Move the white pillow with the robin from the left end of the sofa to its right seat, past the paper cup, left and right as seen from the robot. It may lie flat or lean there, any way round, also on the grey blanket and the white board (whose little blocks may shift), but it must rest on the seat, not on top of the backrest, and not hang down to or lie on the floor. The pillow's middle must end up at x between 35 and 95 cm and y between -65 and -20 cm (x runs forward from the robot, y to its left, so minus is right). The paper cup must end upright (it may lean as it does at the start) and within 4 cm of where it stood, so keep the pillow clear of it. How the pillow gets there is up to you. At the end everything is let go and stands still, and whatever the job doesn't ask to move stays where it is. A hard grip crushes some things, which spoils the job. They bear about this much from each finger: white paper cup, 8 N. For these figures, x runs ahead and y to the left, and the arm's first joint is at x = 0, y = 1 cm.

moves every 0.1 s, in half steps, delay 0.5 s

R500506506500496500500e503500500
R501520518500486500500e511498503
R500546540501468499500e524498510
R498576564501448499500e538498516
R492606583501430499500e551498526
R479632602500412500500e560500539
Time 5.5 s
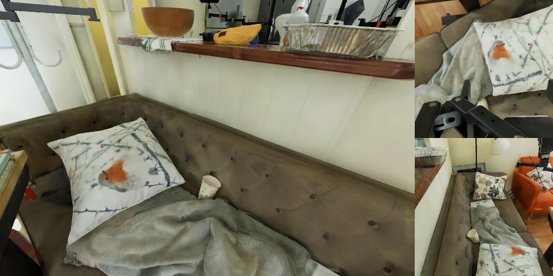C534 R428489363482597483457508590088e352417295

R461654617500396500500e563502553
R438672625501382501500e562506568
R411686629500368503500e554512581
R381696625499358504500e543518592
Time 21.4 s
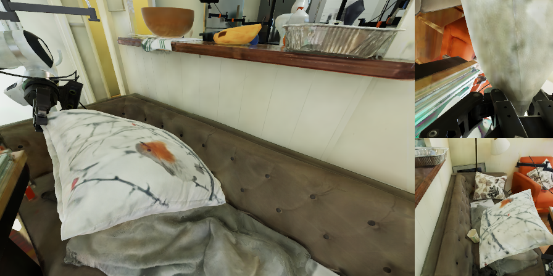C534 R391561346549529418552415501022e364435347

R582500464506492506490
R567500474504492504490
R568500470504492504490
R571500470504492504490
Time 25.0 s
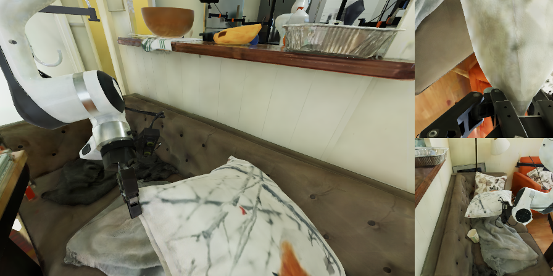C534 R464591303542554427539417461022e401443340

R527530516510496496490
R527528516510496496490
R527530516511496497490
R525526514508494500490
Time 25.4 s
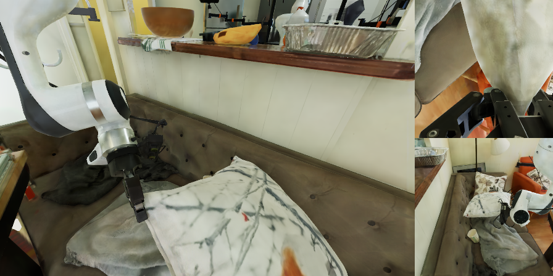C534 R466597303543556429535418456022e404448343

R522522514507494501490
R520520514507494501490
R520518514507494501490
R517518514506494503490
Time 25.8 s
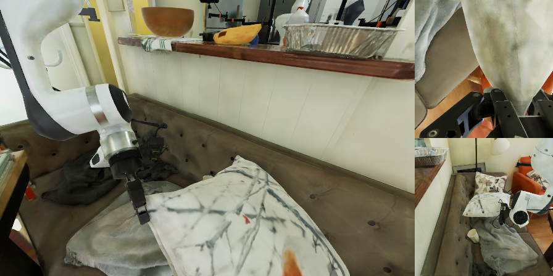C534 R466600304543557430532418453022e405450344

R518518513504494501490
R515516513504494501490
R508516511503494503490
R503512509
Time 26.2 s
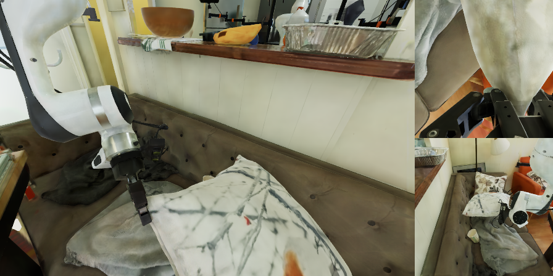C534 R467600304543557430532418452022e406450344

R497510506
R496508504
R496506504
R494506503
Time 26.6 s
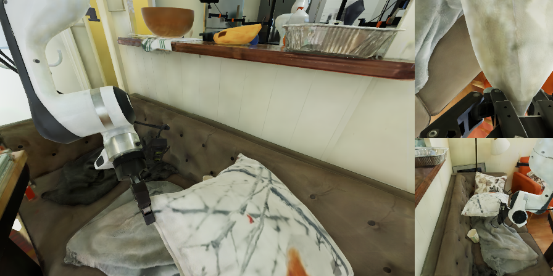C534 R470601305545558432532419452022e406451344

R494506503501500501540
R496504501501500501540
R496504501501500501540
R497498494497500500540
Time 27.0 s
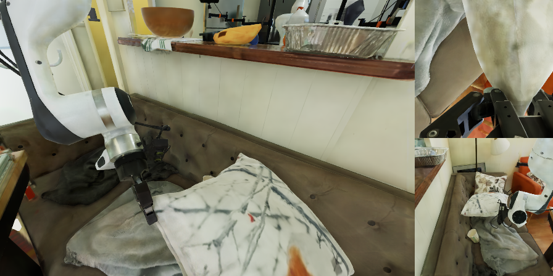C534 R470602305545559433533419452022e407452344

R497494494497500500540
R499492496497500500539
R500492497499500499530
R500492497499500499520
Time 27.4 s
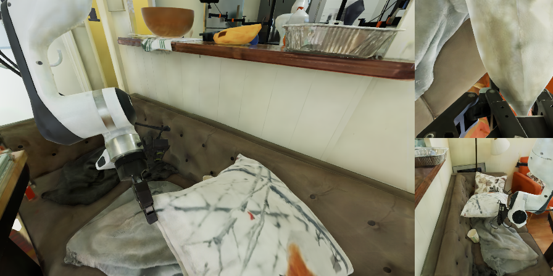C534 R470603306545560434534420451035e407452345

R500492497499500499512
R500492497
R500492497
R499492499
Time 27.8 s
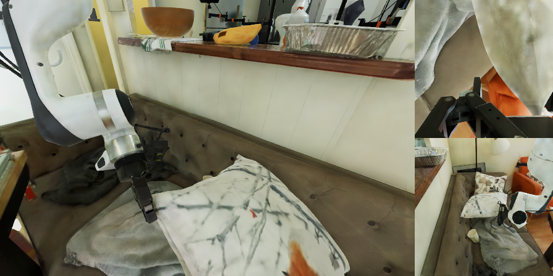C534 R469604306544560434535420451076e407453345

R499492499
R499492499
R499494499
R497494500
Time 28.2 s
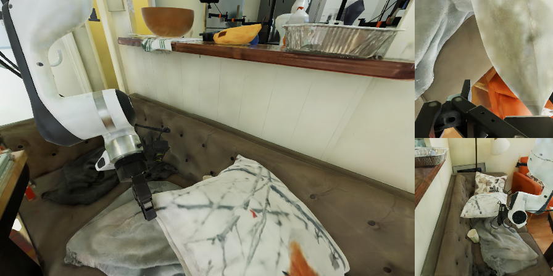C534 R469603306545560433534420451087e407452345

R497496500
R487482518
R477468534
R458446560
R441430580
R431420590
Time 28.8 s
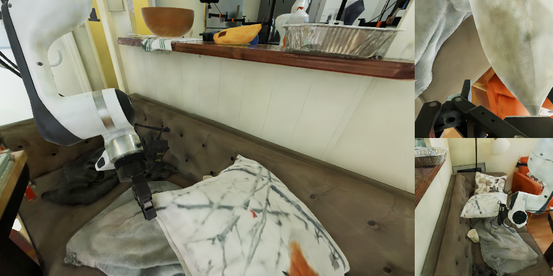C534 R469603306545559433534419452087e406452345

R427414591
R436424574499502507500
R446436559499504507500
R464462532499504507500
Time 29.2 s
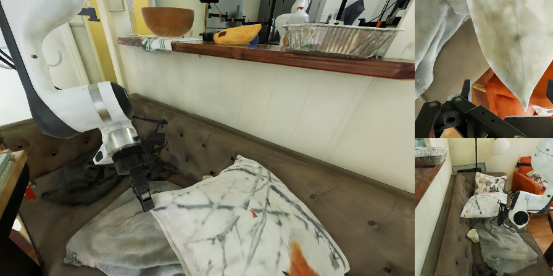C534 R466597312547559434533419451087e401447344

R479482513499504507500
R487496501499504507500
R492504497499504507500
R492506500499504507500
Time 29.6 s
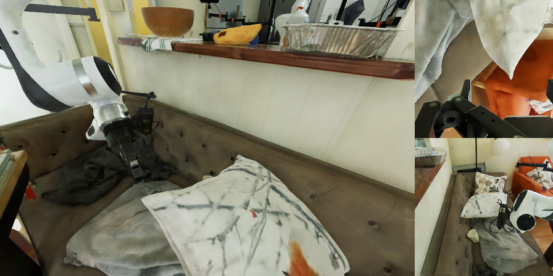C534 R457585326548558434532419452087e393438341

R496504501500502506500
R500504503
R501502504
R504502504
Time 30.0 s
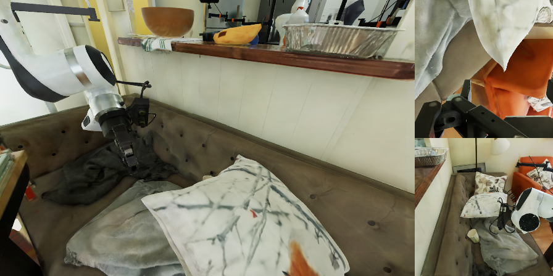C534 R455583327547558433532419452087e390435339

R504502504
R504502504
R503502503
hold
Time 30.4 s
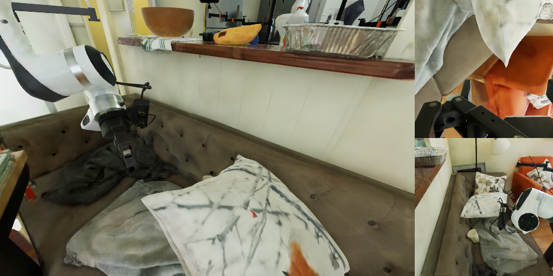C534 R454583327545559433534419452087e390435339

hold
hold
hold
hold
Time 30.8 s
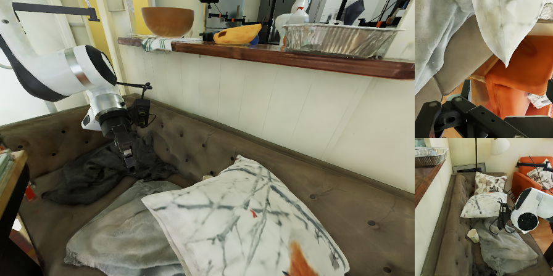C534 R455583327545559433534419452087e390435338

hold
hold
hold
hold
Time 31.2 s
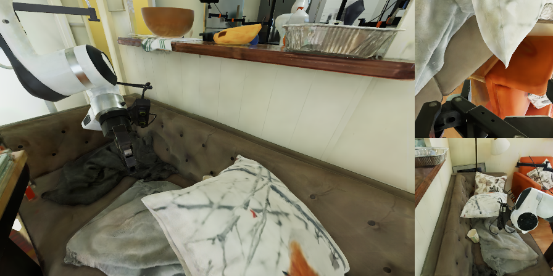C534 R455583327545559433534419452087e390435338

hold
hold
hold
hold
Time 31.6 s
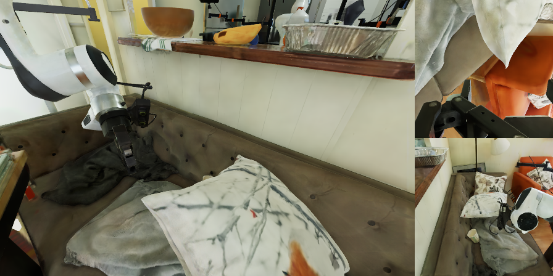C534 R455583327545559433534419452087e390435338

hold
hold
hold
hold
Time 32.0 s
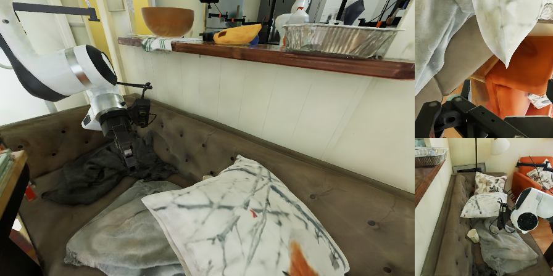C534 R455583327545559433534419451087e390435338

done
